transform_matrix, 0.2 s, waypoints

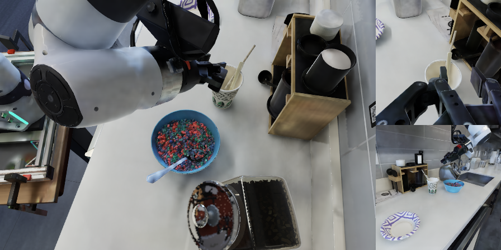R 582 -124 238, 59 57 -57, 72 -69 7, 37. Camera 512 -469 651, 2 45 -90, 100 -7 -1
matrix: 0.354 0.724 0.591 0.582 0.455 -0.686 0.568 -0.124 0.817 0.068 -0.573 0.238; gripper: 0.037

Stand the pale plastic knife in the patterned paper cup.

matrix: 0.352 0.719 0.599 0.583 0.460 -0.690 0.558 -0.127 0.815 0.079 -0.574 0.240; gripper: 0.036
